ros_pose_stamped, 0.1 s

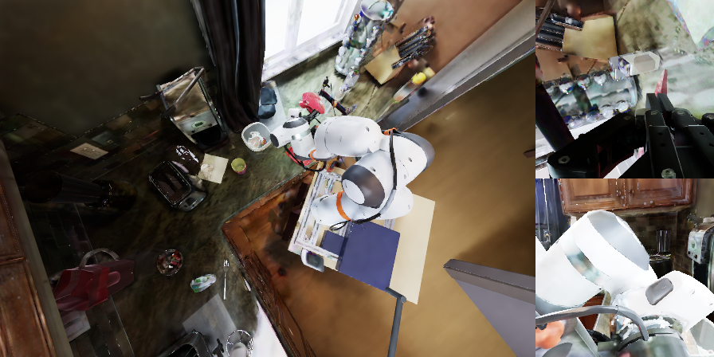R 245 -435 166, -42 -84 -33, 29 23 -93, 6. Camera 286 182 988, 8 -21 -97, -92 -38 0
pose: {position: {x: 0.2446, y: -0.4346, z: 0.1661}, orientation: {x: -0.248, y: -0.778, z: 0.571, w: 0.088}}
gripper: {position: 0.0062}

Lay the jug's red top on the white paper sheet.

pose: {position: {x: 0.1436, y: -0.4334, z: 0.1235}, orientation: {x: -0.408, y: -0.710, z: 0.518, w: 0.248}}
gripper: {position: 0.0003}
